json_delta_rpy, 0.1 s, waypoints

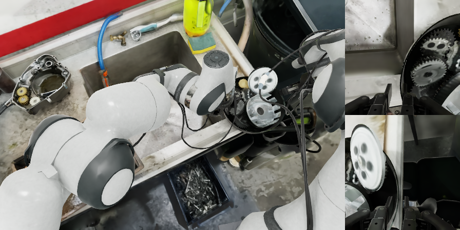R 506 -569 67, 27 30 -92, 26 -94 -23, 22. L 457 -310 69, -6 -22 -97, 23 -95 20, 21. Camera 82 -41 1015, 39 -7 -92, -18 -98 0

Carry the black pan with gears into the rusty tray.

{"right": {"position": {"x": 7.0, "y": 4.8, "z": -18.0}, "rotation": {"roll": -0.3, "pitch": 0.1, "yaw": -0.1}}, "left": {"position": {"x": 2.5, "y": -8.6, "z": -18.0}, "rotation": {"roll": -0.7, "pitch": -0.9, "yaw": -0.3}}}
